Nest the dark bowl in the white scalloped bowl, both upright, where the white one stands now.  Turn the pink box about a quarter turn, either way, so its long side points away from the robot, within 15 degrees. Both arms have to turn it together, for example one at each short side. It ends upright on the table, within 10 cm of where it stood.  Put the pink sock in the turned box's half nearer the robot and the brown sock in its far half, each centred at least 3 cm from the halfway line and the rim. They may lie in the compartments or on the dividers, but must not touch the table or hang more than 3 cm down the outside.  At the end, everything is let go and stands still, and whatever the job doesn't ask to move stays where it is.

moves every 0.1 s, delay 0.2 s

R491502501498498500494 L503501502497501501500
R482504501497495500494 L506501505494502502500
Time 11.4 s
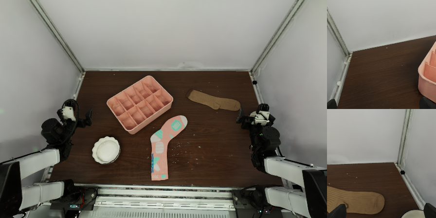C561 R600666339519511598598495482095 L393669349510521597598516486095

R462507502494490500484 L511501510488505504490
R448508504493487500487 L517495517486507506490
R435509506491484500476 L521490522482509508485
R429506509490483500483 L524495521478511509491
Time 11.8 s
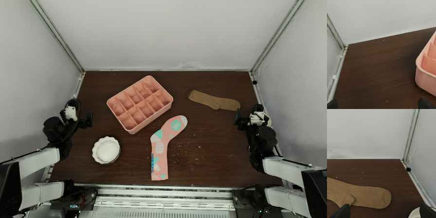C561 R590670338509518598599493492077 L396672350513532594597516481086

R436507510490486500480 L521503515476510510489
R444509508490488499489 L518511510476509509494
R459509507491492499488 L514518504477508508493
R467507506493494499494 L512516502480507507500
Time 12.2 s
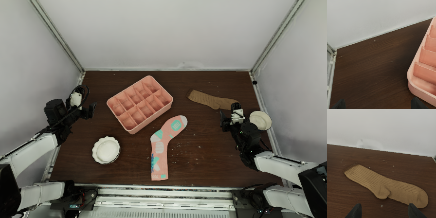C561 R568673341489528595599493514051 L403668358519548586593520468072

R461505507493493500484 L514509505481508507491
R451505507492490500487 L517504509481510508493
R442506508491488500481 L519502512481511508490
R440506507491487500488 L519503511480512508494
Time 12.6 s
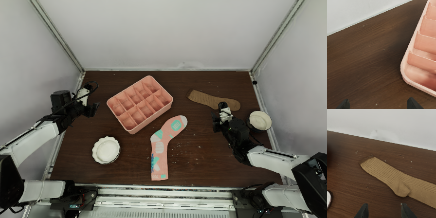C561 R556677342481537591597492524033 L407672360521565573589519458062

R449507505491488500487 L516506505482511507493
R458506503492490500494 L513506501484510506500
R458505503492490499489 L514505500483510506493
R452505504492489499492 L516503503482511507495
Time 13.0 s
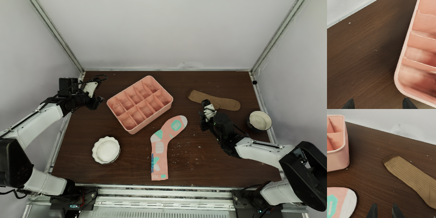C561 R541680344470545584593493537016 L412673365523577560583517447054

R435508504490485498493 L521501509479514507494
R425511503488482497500 L523503509476517508500
R424513502488482496494 L522505505475517508500
R429513500488482496500 L520507498474517508500
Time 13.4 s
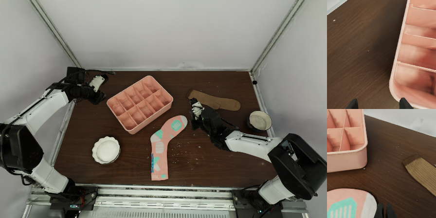C561 R524683346460553575587495550003 L418674371523586545576513436046

R446512498490485496500 L516508489476514507500
R458509497491488496500 L512505486479512506500
R475505497494492497500 L506503481484508504500
R485501497497495498500 L503501481489506503500
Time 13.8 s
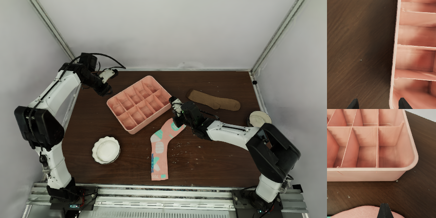C561 R505688348451561562578499562000 L424676376522594526566505425046

R492498497499497499500 L501499483493504502500
R493496499 L502497489496503502500
R493494500 L502496493497502501500
R492494501 L503496494
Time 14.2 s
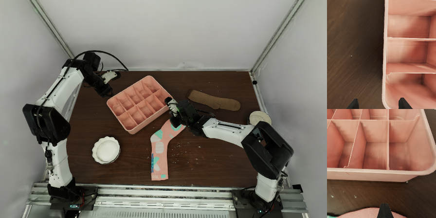C561 R503689347451564558576500564000 L423677373521596518563500423046

R493494501 L503496496
R494495502 L503499497
R498498501 L501501498
hold
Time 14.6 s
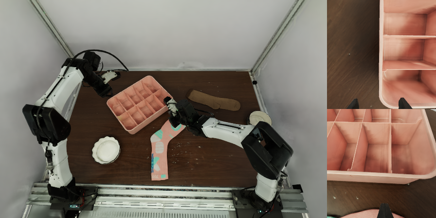C561 R501688347449563558575500566000 L424676371520597516562499422046

L499501501
L500501502
hold
hold
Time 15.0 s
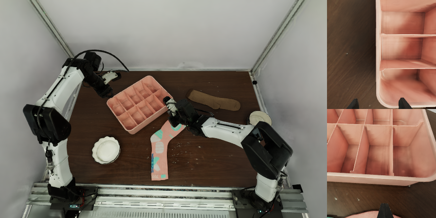C561 R501688347449563558575500566000 L424676371520597515562499421046

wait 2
R497503503500500500505 L500506501
R494506506 L500513501
R489510510 L501524501
R486511513 L502534501
R486509513 L502531502
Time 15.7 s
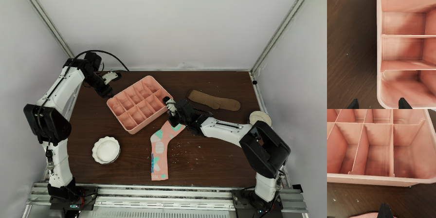C561 R500690348450564558575500566000 L424679371520597514562499421046

R487506511 L503525505504500500500
R491501507 L503515506504500500495
R494497504 L502508505504500500495
R496495502 L502501504503500499490
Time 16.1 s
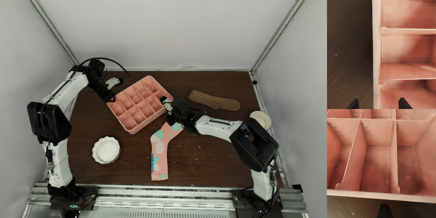C561 R497694352450565557575500566000 L424688370520597513562498421045

R496495502 L501501502502500499490
R497494502 L501501500501500500490
R497495502 L501501499501500500490
R498497501 L501501499501500500490
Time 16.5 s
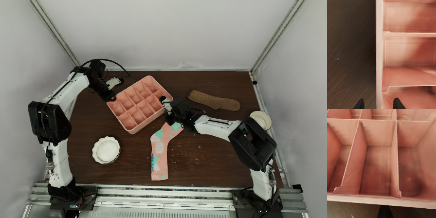C561 R496694352450565558575500566000 L425688372520597515562499421032

R499497501 L501500498500500500490
R499497501 L501497500501500500490
R499498501 L501495501502500499490
R500498501 L501495501501500499491
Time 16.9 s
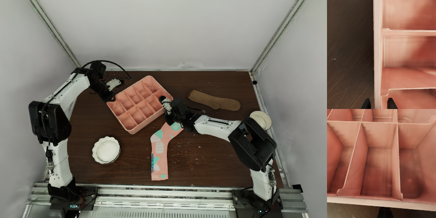C561 R496694352450564558575500566000 L425690371520597514562499421017

L500495500501500500493
L500494500501500500495
L500494500501500500495
L500494500
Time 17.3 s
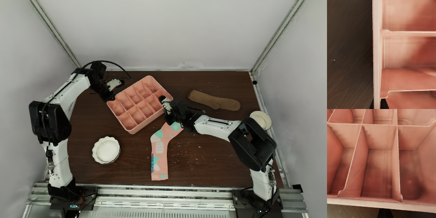C561 R496693352449564558575500566000 L425690371520597515562499421004

L500494500
L500494500
L500494500501501500505
L500494500
L500495500
L500496500
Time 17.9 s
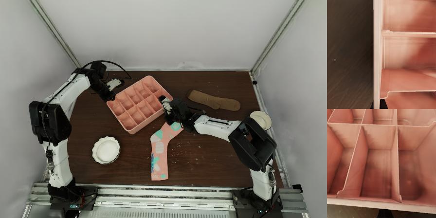C561 R496693352449564558575500566000 L425690372519597515562500422003

L501498499
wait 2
R501500503 L501497496500502499500
R502500505 L501496493499504499500
R503500510500502500500 L501497485499499499500
R505500515 L501500477499493498500
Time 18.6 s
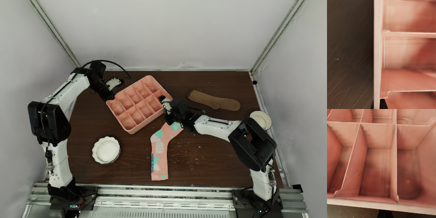C561 R496693352449564558575500566000 L424688372519597516561501421003

R505499521500503500500 L504503468498486498500
R506499527500504500500 L507503466499481497500
R507499532500504500500 L513504466500479497500
R508499534500503500500 L519506467500478496500
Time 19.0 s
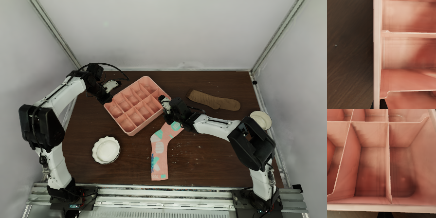C561 R495693354450564558575500566000 L421686364515597518570502429003

R506499532 L523506468500478496500
R502498530501499501500 L525507469500478496500
R498498528501496501500 L527508469500477496500
R495498527501494502500 L527508470501477496500
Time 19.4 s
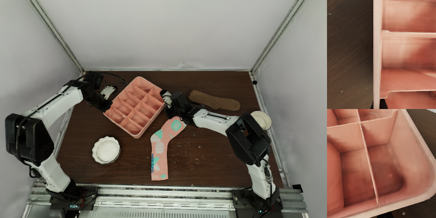C561 R498694363453565560578499562000 L422686352509597522585504448003

R492497526500491502500 L529508471501477496500
R489497523500489502500 L530508473501477495500
R485496521500486502500 L531508475501476495500
R483497518500484502500 L532509476501476496500
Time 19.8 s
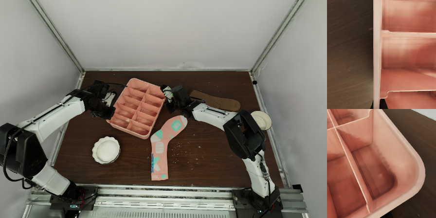C561 R498694372452565559577498564000 L426685341502597524595505470003

R482497514499483502500 L531508479502477496500
R482498510499483502500 L530508481502478496500
R485498504498485502500 L524507487502481496500
R485500499498486502500 L519505492502483497500
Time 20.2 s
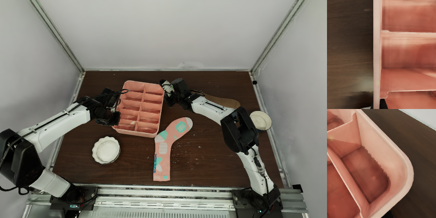C561 R496694380447564555571497571000 L433686333497597524600505492003

R488500495498489502500 L514505499502488497500
R490501493497491503500 L509505504503492498500
R492502491497492502500 L506505507503495499500
R493503491497493502500 L505505508503496499500
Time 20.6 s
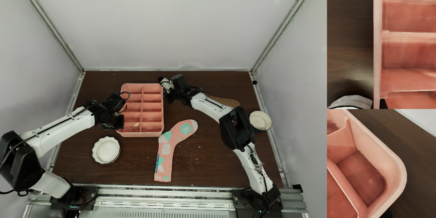C561 R494693382444564553566497575000 L437686329496597523600503503003

R493503492497494502500 L505505508503497499500
R494503493497494502500 L505505509503497499500
R495503494497495502500 L505504509503498499500
R496503495497496501500 L505504509503498499500
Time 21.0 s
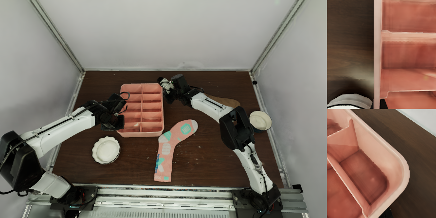C561 R493693381442563551564498577000 L437686328496597522600503505003

R498503496498498501500 L505504508503499500500
R499503497 L504504508503500500500
R500502498 L504504507
R500502499 L503502506
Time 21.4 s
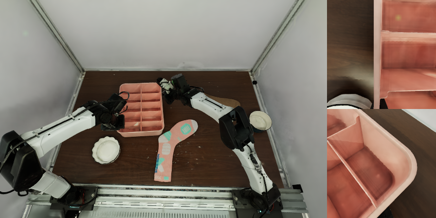C561 R492693380439563548562500579000 L437686329495597524600503508003

R500502499 L503501503
R499502498 L502500502
R499502498 L502500501
R499502498 L502500500
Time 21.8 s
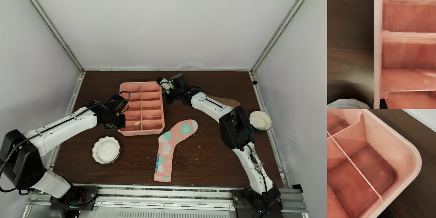C561 R493693380439563548562500579000 L437687330495597525600503508003

R499502499 L502500500
R500502499
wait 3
R498498500
R499498500
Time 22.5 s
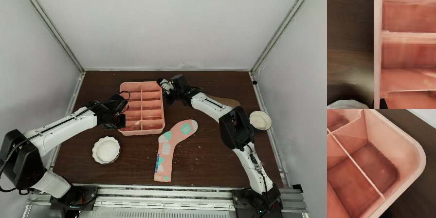C561 R493694380439564547562501579000 L437687331495597526600503508003

R499498500
R499498500
R499497500
R498497500
R503489497500500500514 L500500499500500500523
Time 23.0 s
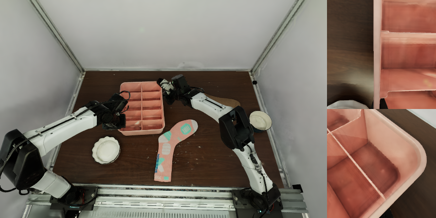C561 R493694380439564547562500579000 L438687331495597526600503508003

R507481494500500500507 L500500499500500500523
R518471489500499499507 L498491496499499500518
R529457488 L491483491496497502500
R541451493503498499508 L489470488496497502500
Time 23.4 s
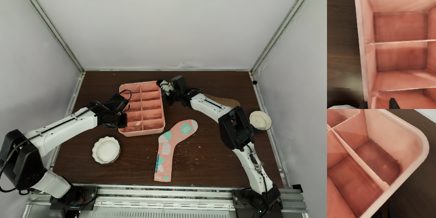C561 R493697377440566545561502579006 L441686333500596529600499504026

R549454498503497498505 L488457485497498502500
R553470502502496496506 L486462478499499499507
R557489503500497493500 L483474470500501498507
R563500498498496492508 L479490462500502497509
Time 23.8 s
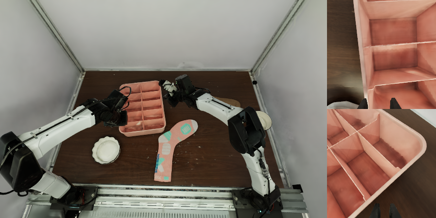C561 R499685372437564544557500582015 L443677333505594533600494502029

R567502492497494491506 L479504459500504497505
R563496492498493493507 L483508462502505496508
R557489495500494495500 L486506467504505494505
R554488495500493497507 L488504470506506493507
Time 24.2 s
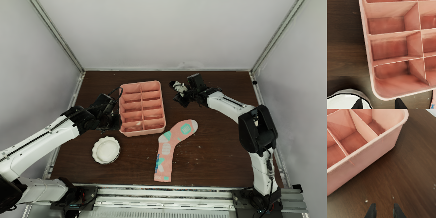C561 R515690370440571538553500585023 L439673324514591538599487496040

R554492491499493497505 L489503471507506492500
R559495489498492498508 L490504472507506492500
R564496488498493498505 L491505473506505493500
R559494488498493499506 L492507481502503496500
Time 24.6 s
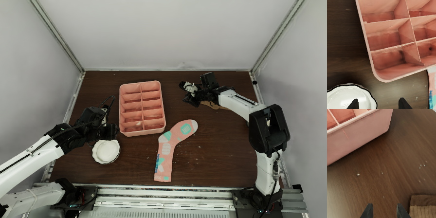C561 R528689368439572534548498588032 L437671316528584547596477485046

R551492488499494500500 L493509488
R552492486499493501506 L493511494495498502500
R558494483499493502500 L492515494494497503500
R568496482499493503500 L490516493493497504500
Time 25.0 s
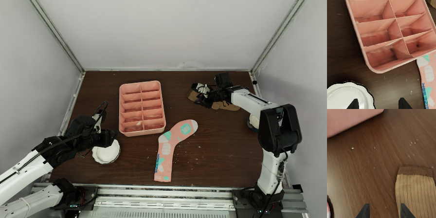C561 R542690366438572531543499590039 L438669313536578551593472478046

R574497481499493505500 L490515493493497504500
R563495481499493505500 L491512494494497503500
R548493480499493505500 L493509495495497503500
R526493481498494504500 L494506496497497502500
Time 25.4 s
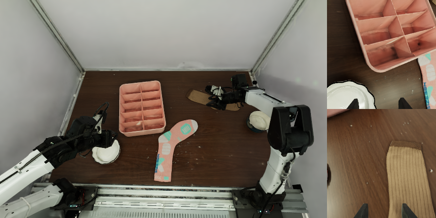C561 R562692364435570529540499592041 L437671312534580549594473478046

R513493483497495504500 L495503498498498501500
R506493486497497503500 L497501499
R507493488496499503500
R508494490496500502500
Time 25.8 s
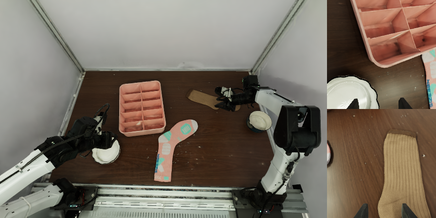C561 R567692362432568527536498593041 L436673311532582546595474481046

R508494490496500502500
R506494491496500502500
R506494493497500501500
R505494497
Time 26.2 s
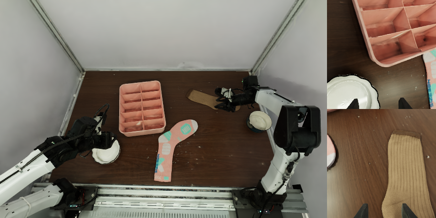C561 R567692360431568525534501594041 L436673311532583546595474481046

R503495499
R501496502
R500497503
R500498504
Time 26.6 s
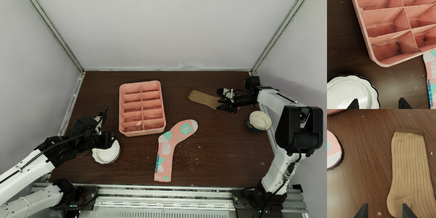C561 R568691358431568523534503594041 L436673311532583546595474481046

R500498504
R500498504
R500498504
R500499503
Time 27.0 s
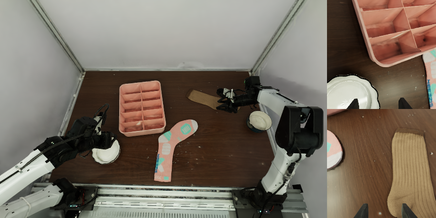C561 R568690358431568523534503594041 L436673311532582546595474481046

R500500502
hold
hold
R499510503
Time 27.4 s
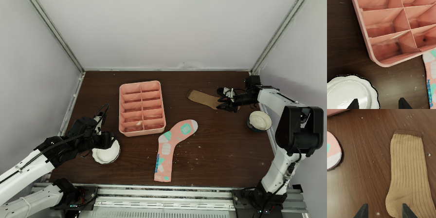C561 R568690359431568524534502594041 L436673311532582546595474481046

R497519505
R496532507
R495546506
R496554502496501500500
R497555497495501500500
R498543493495501500460
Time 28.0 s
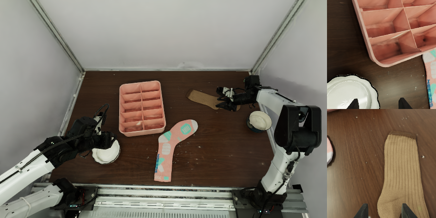C561 R569694363431567527534497594041 L436673311532582546595474481046

R498532493495501500460
R498525493495501500477
R497524491494501500500
R497524490493501500500
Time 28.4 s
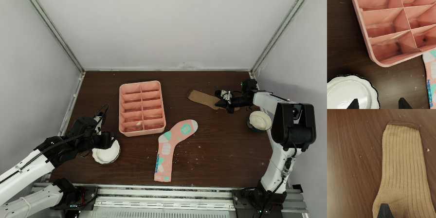C561 R569699364431566528535496594000 L436673311532582546595474481046

R498525489492501500500
R498515489493501500500
R498500491495500500500
R498475495
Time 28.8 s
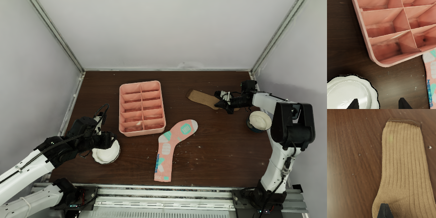C561 R568703362431567527535500594000 L436673311532582547595474481046

R498458495
R498442496
R499426500
R499427503504500499500
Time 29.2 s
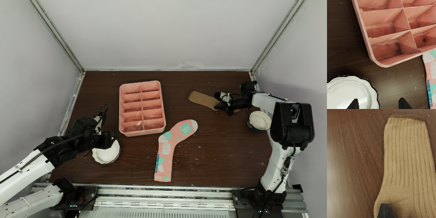C561 R568700360430568523536505593000 L436673311532582547595474481046

R499437500503500499500
R499458497
R499473495
R499479497
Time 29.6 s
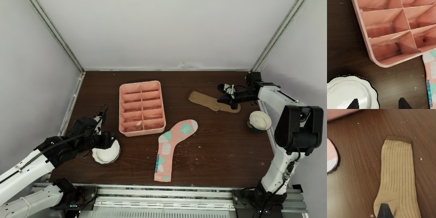C561 R568685362430567525536502593000 L436673311532582547595474481046

R499479499
R499479501503500499500
R499478502504500499500
R499479503504500499500
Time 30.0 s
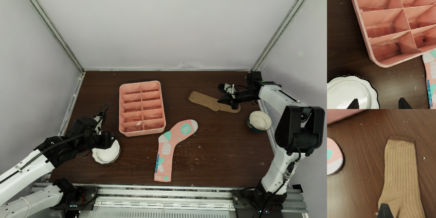C561 R568685360430568523536506593000 L436673311532582547595474481046

R499483503504499499500
R500491502
hold
R501506498
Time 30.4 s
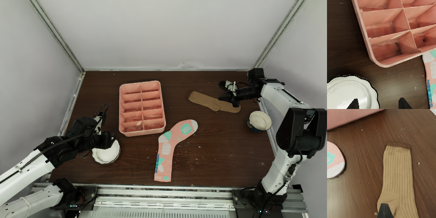C561 R568678362430567526535501593000 L436673311532582547595474481046

R501506499
R501505499
R500505499
R500505499
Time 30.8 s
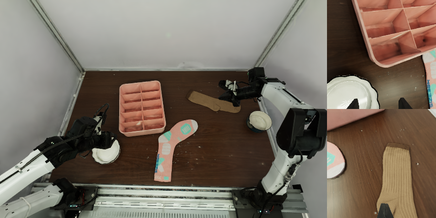C561 R568679362431568525536502593000 L436673311532582547595474481046

R500505499
R500504499
R500504499
R500504499
R500504499
R500504499
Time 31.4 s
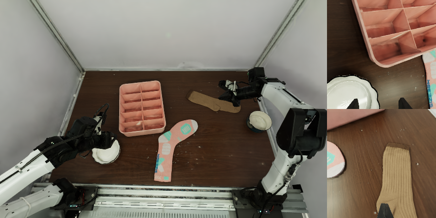C561 R568679361431568525535501594000 L436673311532582547595474481046

R500504499
R500504499
R500504499
R500504500
R500503500
R500503500
R500502500
R501506500500501500514
R501509499500501500509
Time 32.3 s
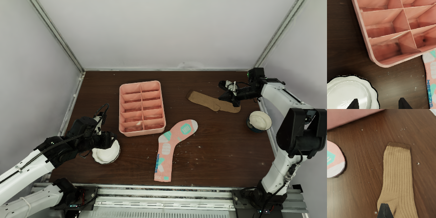C561 R568679361431568525535502594000 L436673311532582547595474481046

R502517497500501500521
R503520497501500500511
R504523497501500500523
R504524499502501500515
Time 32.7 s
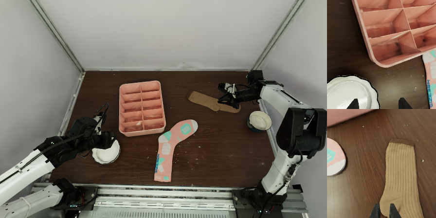C561 R568684359431568523535504594022 L436673311532582547595474481046

R502528501503501500515
R500532503503500500507
R499535507504501500500
R498537509504501500500
